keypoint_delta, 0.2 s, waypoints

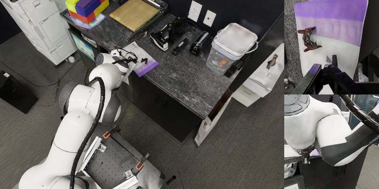R -69 1050 754, 47 78 41, -58 62 -52, 59. Camera 1060, 0 89 46, 100 0 0

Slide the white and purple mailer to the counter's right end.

R500499500474528480522475523
